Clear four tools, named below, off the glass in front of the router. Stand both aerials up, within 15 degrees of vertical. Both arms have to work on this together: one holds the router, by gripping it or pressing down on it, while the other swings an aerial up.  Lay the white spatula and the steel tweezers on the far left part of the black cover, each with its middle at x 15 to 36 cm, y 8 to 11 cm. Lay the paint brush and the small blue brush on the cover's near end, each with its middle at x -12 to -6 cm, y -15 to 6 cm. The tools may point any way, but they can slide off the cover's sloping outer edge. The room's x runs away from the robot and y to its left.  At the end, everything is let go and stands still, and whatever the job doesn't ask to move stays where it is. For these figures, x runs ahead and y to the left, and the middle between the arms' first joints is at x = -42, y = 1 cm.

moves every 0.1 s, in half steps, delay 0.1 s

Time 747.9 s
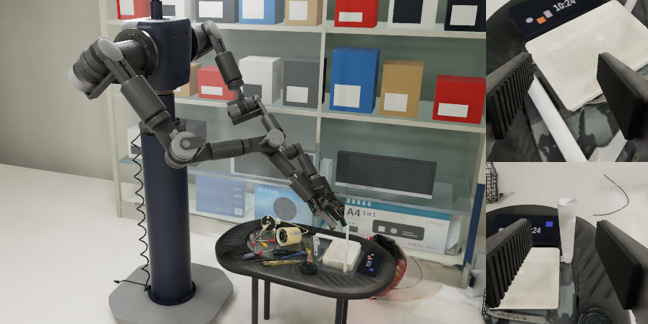C520 R576689624567567469457501410048e448623610 L587712661540568439416501446049e511625778

hold
hold
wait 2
L494504500e496502500
L483514506503494503500e487510500
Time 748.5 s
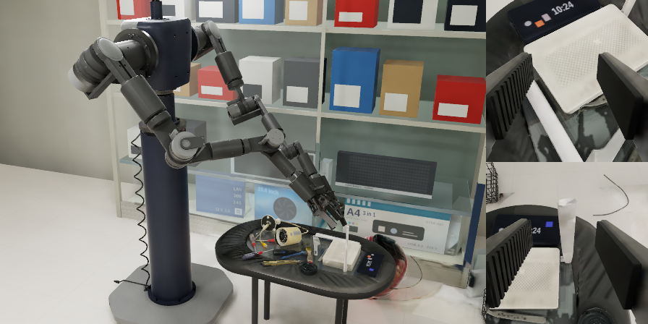C520 R576688624567567469457501410048e448623610 L586711660540568438416500446049e510625778

L470524511507488506500e477518500
L461528516507484506500e467526502
L456526520504480505500e459532504
L461522527505476502500e453534507
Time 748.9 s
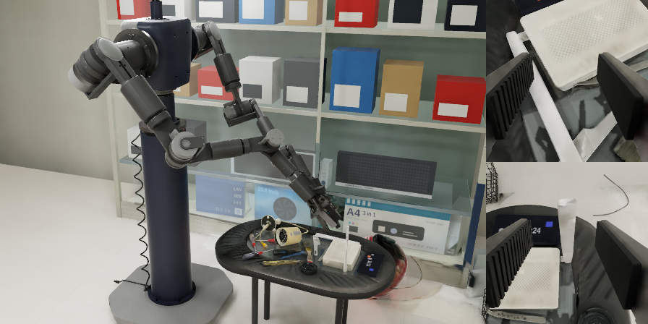C520 R576688624567567469457501410048e448623610 L581716664544572446422500437049e505629778

L465514532503470501500e450534503
L471500532499468498500e450532503
L479492531497470497500e452528503
L484488527495472498500e458522503
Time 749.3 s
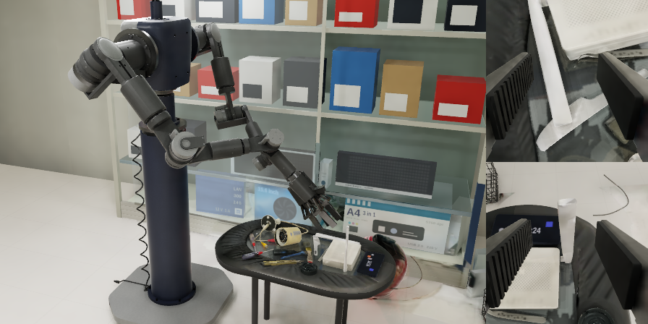C520 R576688624568567469457501410048e448623610 L576717672555572458439501421049e496636780

L489488523496478495500e469516503
L492492512497488497500e480510503
L493498505e492504501
hold
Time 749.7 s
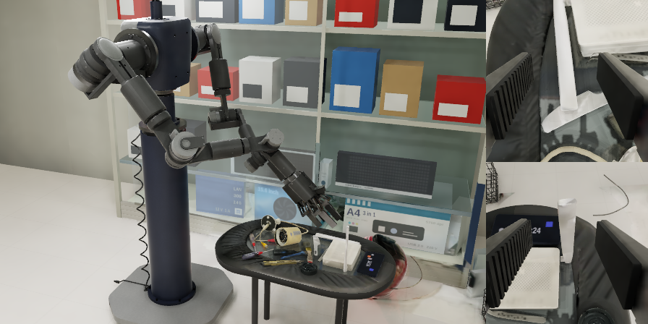C520 R576688624568567469457501410048e448623610 L574714675562570464450500413049e490639780

hold
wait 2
R500508506499496503500e501500502
R505530524500486506500e499502503
R507556542501474508500e495506504
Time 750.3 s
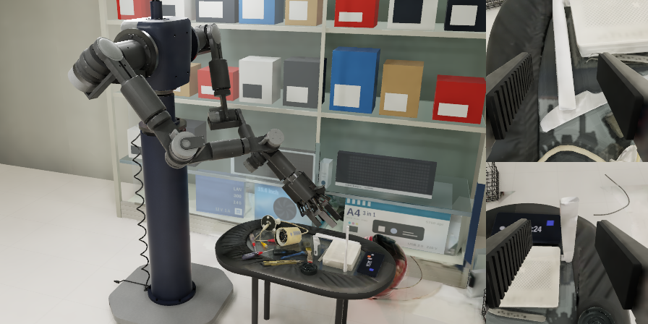C520 R576690625568568470460500408048e448623610 L574714675562570464450500413049e490639780

R506572551501466508500e492508503
R504576558504464505500e491510503
R502570551503466501500e489510504
R502556540501472497500e491510505
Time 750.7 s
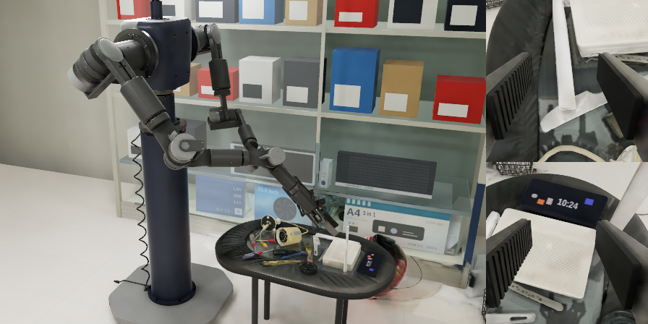C520 R579703637570570489486499401048e447625611 L574714675562570464450500413049e490639780

R498544524501482497500e493508505
R498526511500490500500e497504503
R500510504e498502501
hold
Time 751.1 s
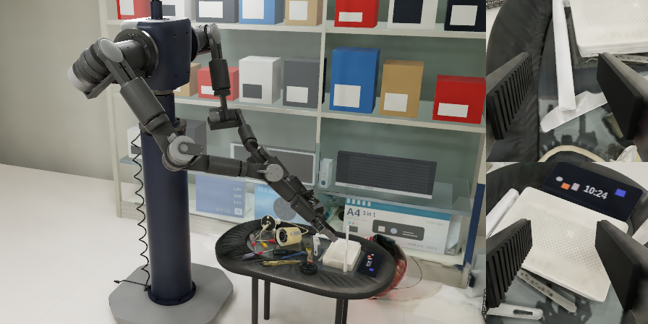C520 R579711642572570499498500400048e446626612 L574714675562570464450500413049e490639780

hold
hold
hold
R504510500 L502508499500500500488
R506522500 L500518500500500500488
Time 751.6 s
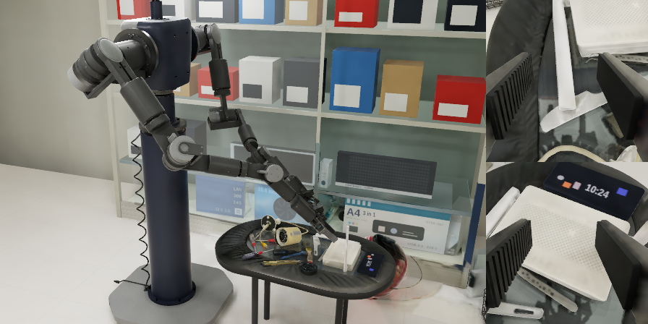C520 R579711642572570499499500400048e446626612 L574714675562570464450500413049e490639780

R506524500 L498518501500500500492
R507524502 L498518501
R507522502 L500520500e515494499
R507522502 L501518502e515492499
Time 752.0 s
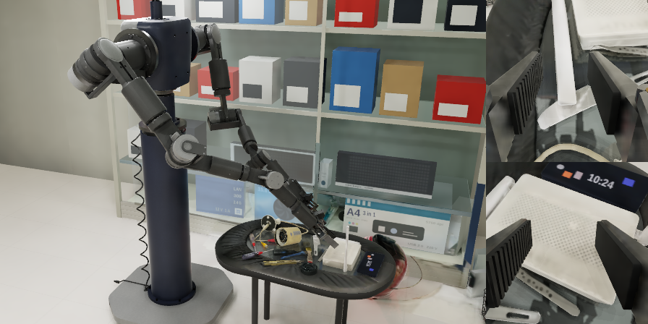C520 R580718642572570499499500400048e448625616 L572719675562570464451499413035e490639779

R504512500 L502508499
R505510502 L501508502
R506514500500502500500 L500510500
R504516500 L500514500
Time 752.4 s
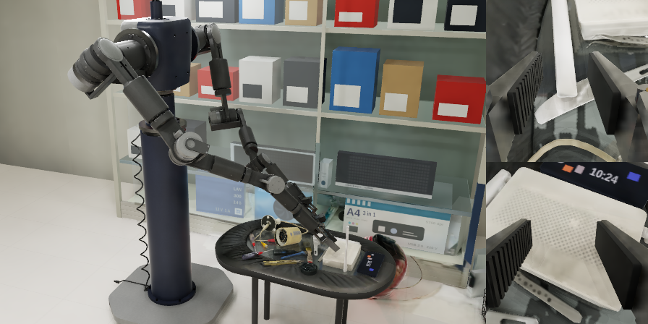C520 R581721642571570499499500400048e450624620 L572722676562570464451500413035e491638779

R505514502 L500512500
R504510500 L500508500
R500506500 L501508502
R496506501 L500510500
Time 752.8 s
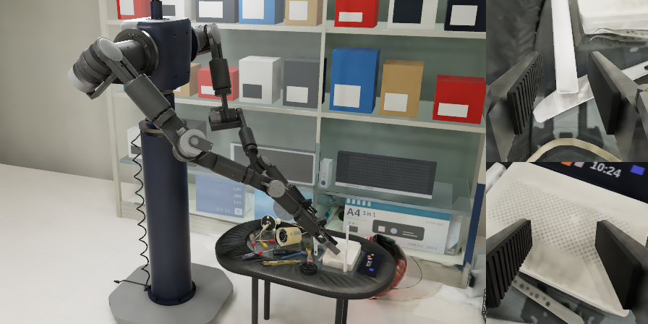C520 R582724642571570498498500400048e453622623 L572724676562570464450500413035e491638778

R496506500 L500512500
R496504500 L500510500
R496504500 L500508500
R496504500 L500506500
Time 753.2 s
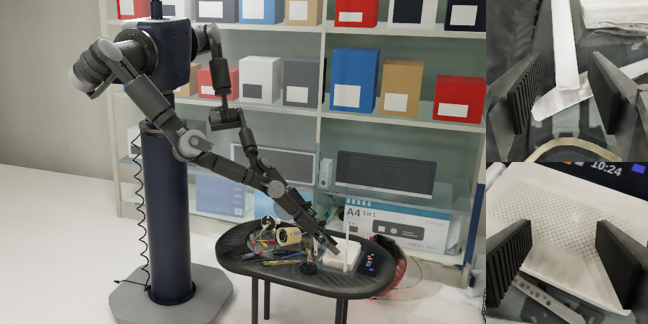C520 R581724643572570498498500400048e453623623 L572727676562570464450500413035e491637777

R496504500 L500506500
R497504499 L500506500
R497504499 L500504500
R496504500 L500504500
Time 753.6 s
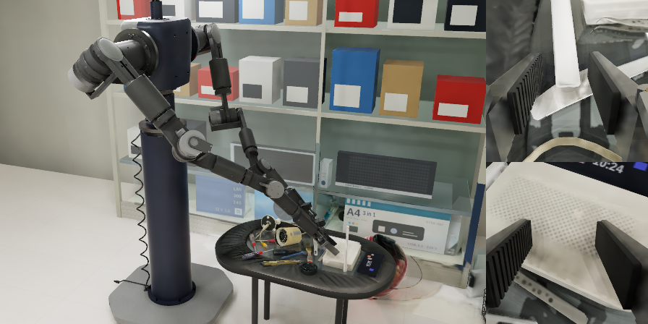C520 R581724643572570499498500400048e452623623 L572728676562570465450500413035e491637777

R496502500 L500506500
R497502497 L500506500
R497504497 L500504500
hold
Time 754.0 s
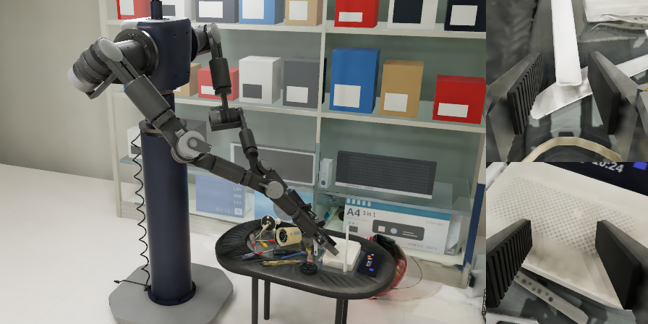C520 R581724643572569499498501400048e451624623 L572729676562570465450500413035e491637776

R497504499 L500502500
R496504500
R496504500 L502502499
R496504500 L502504499
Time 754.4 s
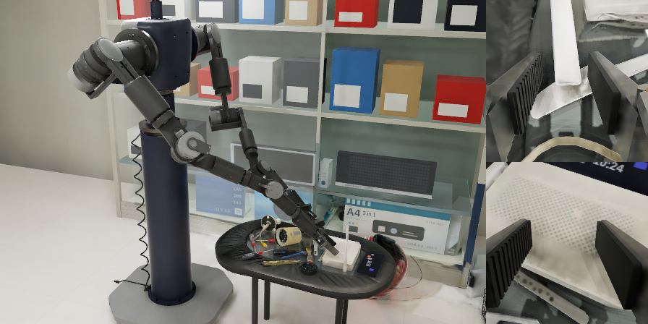C520 R580724643572569499498501400048e451624623 L572729676562570464450500413035e491637776

R496506500
R496506500 L500502500
R496504500 L500502500
R497504499
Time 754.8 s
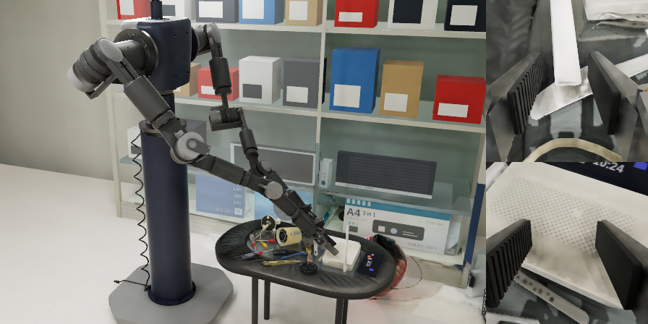C520 R580724643573569499498501400049e451624623 L572730676562570465450500413035e492636776

R497504499
R497504499
R497504499
R497504499
R497504499
R497504499
R497504497
R496504500
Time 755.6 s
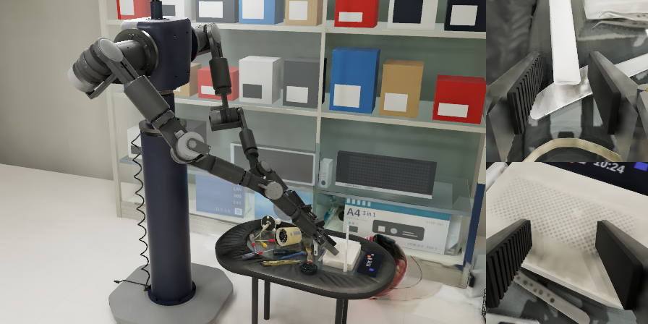C520 R581724643573569499498501400049e451624623 L572730676562570465450500413035e492636776

R497502499
R497504499
R496504500
R497504499
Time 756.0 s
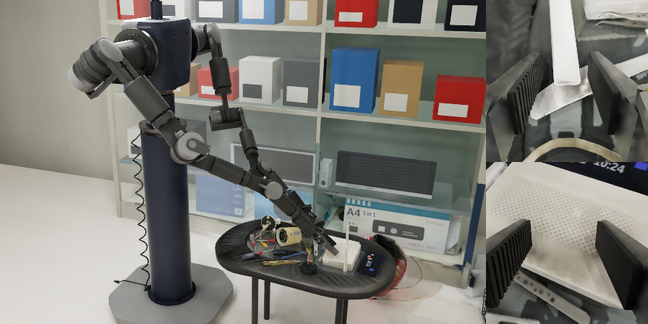C520 R580724643573569499498501400049e451624623 L572730676562570465451500413035e492636776

R497504499
R497504499
R497504499
R497504497 L504496499500500500492
R495504498 L509492497500500500492
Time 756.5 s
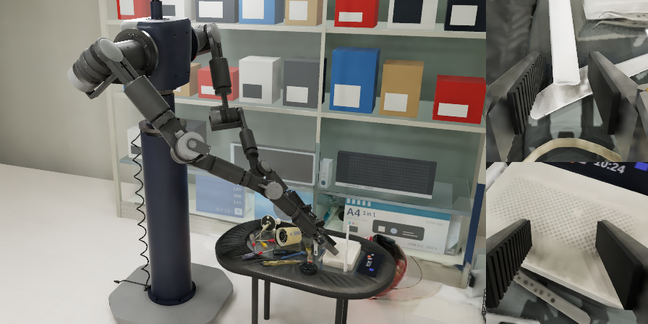C520 R581724643573569499498501400049e451624623 L572730676562570465450500413034e492636776

R497504499 L508494497500500500481
R497504499 L502498499500500500487
R497504499 L500496500500500500493
R497504497 L500494500502500499495
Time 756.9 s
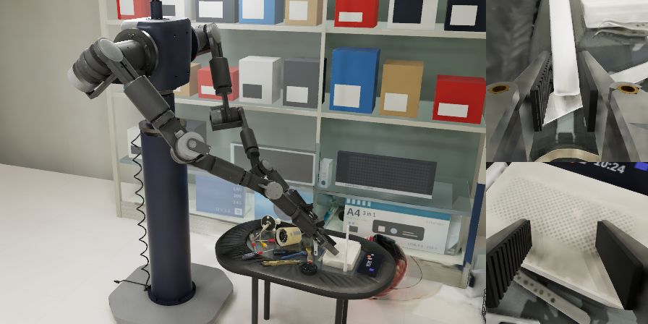C520 R581724643573569499498501400049e451624623 L574729676562570464451499413019e492636775

R496504500 L502484499502498499495
R496504500 L501474497500498500495
R497504497 L501478497500498500506
R497504499 L503478497
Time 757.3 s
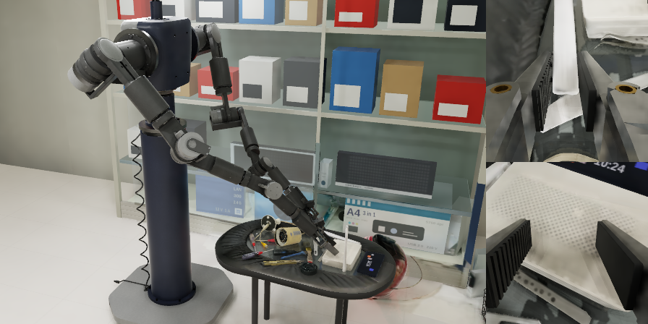C520 R580724643573569499498501400049e451624623 L575725676563570466453500412018e492636775

R497504499 L505474496
R497504499 L507472495499498498500
R495504498 L505476496
R497504497 L507476495
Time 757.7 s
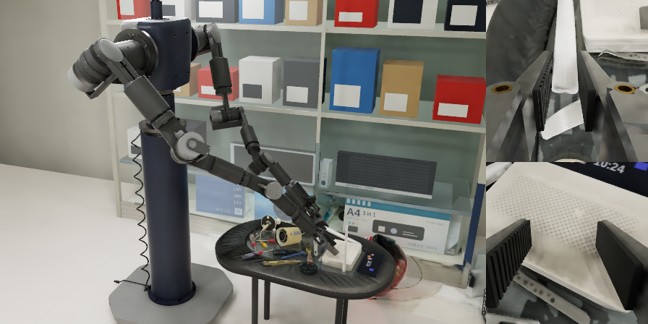C520 R581725643573569499498501400049e451624623 L576719675564570467454500411018e492636776

R497504499 L509474495
R496504500 L511474494
R496504500 L507482495e515492501
R497504499 L504490499500500500514e515494501
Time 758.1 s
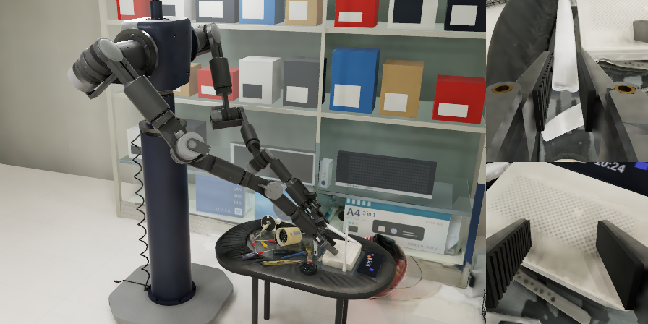C520 R580725643573569499498501400049e451624623 L577716675563570467454500411018e493636776

R497504499 L506492498502500499512
R497504499 L495502504500500500509
R497504497 L483512506
R497504497 L478520510
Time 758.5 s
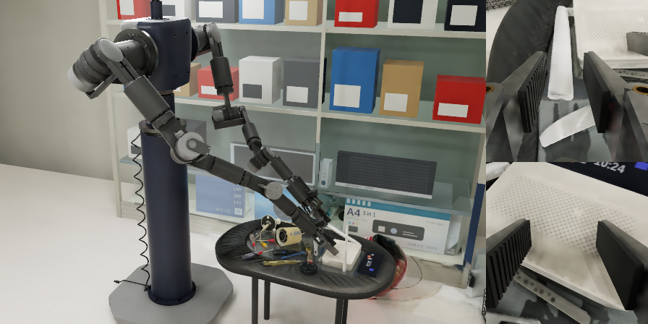C520 R581725643573569499498501400049e451624623 L577713674564569467454500411028e494635777

R497504499 L479522512
R497504499 L481520511
R497504497 L482516509
R496504500 L491510505502500499472
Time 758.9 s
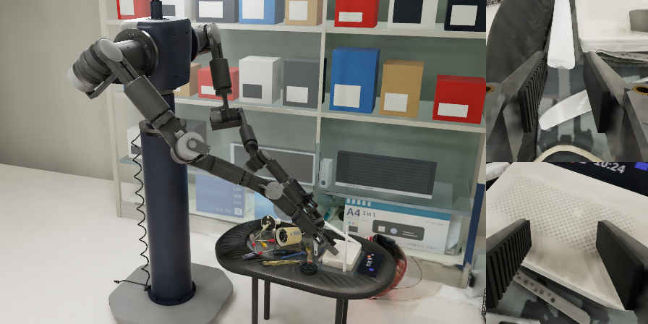C520 R581725643573569499498501400049e451624623 L573717676564570467454500411028e492638779

R497504499 L497506503500500500472
R497504499 L500498500500500500484
R497504499 L502494499
R497504497 L505486496
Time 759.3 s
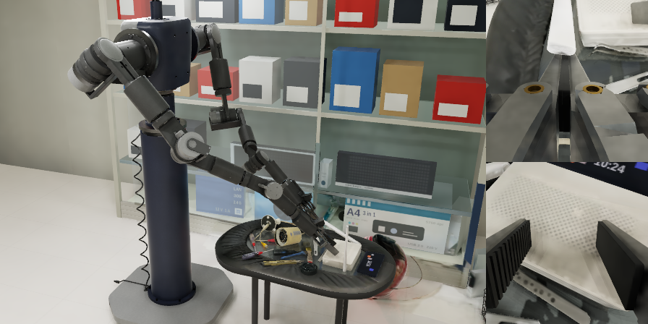C520 R581725643573568499498501400049e451624623 L572718677564570467454500411000e491638779

R497504497 L509476495
R496504500 L511474494
R496504500 L511476494499502498500
R497502499 L513474495
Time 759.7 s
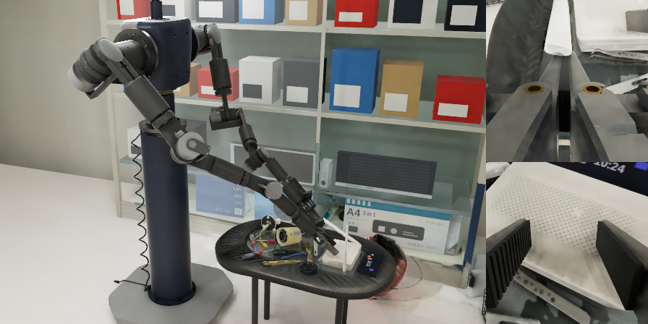C520 R581725643573569499498501400049e451624623 L573715676563570467454500411000e492638779

R497504499 L515476494500504500500
R497504499 L515478494
R497504497 L518478496497504499500
R497504499 L516478492497506497500
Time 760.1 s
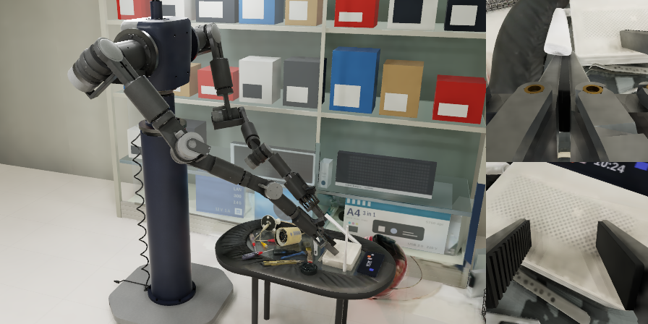C520 R581725643573569499498501400049e451624623 L575710675563570466452500412000e494637780

R497504499 L519478495
R497504497 L518480496499502498500
R497504499 L517480494499506498500
R497504499 L519482493499508496500
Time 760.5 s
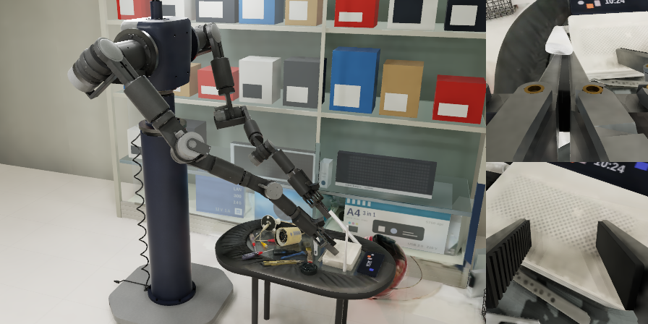C520 R581725643573569499498501400049e451624623 L579706673563568462449500414000e497636781

R497504497 L523480494499508496500
R495504498 L518488498
R496504500 L519486495499504496500
R497504499 L521486492499506496500
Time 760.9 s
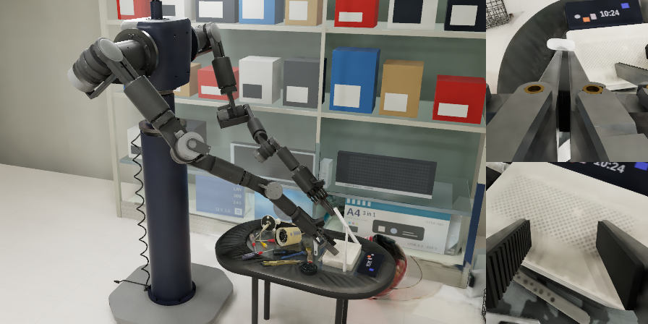C520 R581725643573569499498501400049e451624623 L582703672562567459445500416000e500635782

L523486494499508496500
R497502499 L519488495499506496500
R497502499 L520492497499504496500
R497502499 L523490492497506497500
